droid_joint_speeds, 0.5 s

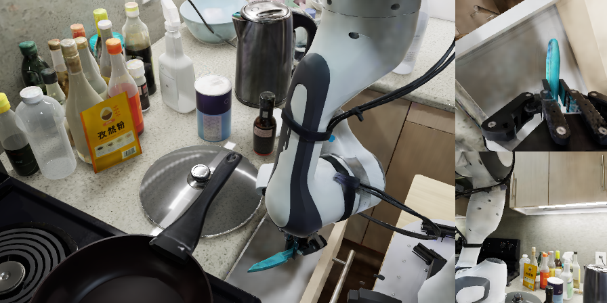R joints -20 23 21 -165 34 188 -97, 299 -21 -62, -1 5 -100, -90 43 3, 19. Camera 166 477 669, 37 -64 -68, -86 -50 0

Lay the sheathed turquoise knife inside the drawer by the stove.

[0.25, 0.13, -0.12, 0.20, 0.43, -0.07, 0.41, 1.00]
